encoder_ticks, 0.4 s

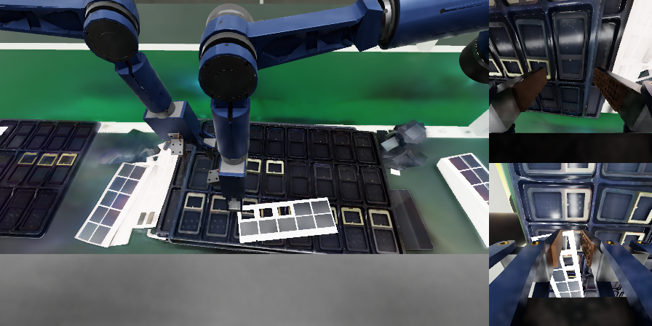R joints -158 -89 76 -69 78 5, 238 22 86, 0 0 -100, 100 -7 0, 25. L joints -11 49 -101 80 -68 -70, 365 125 84, 12 -16 -98, 12 98 -15, 63. Torso joints 84. Base. Head 0 57. Camera 22 2 570, 55 1 -84, 0 -100 -1
252,1035,2915,1264,2934,2105,25,1923,2611,897,2963,1276,1248,63,84,0,0,2048,2048,2700

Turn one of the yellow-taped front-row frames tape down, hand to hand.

256,985,2851,1271,2940,2091,26,1944,2514,854,2897,1329,1325,65,84,0,0,2048,2048,2698
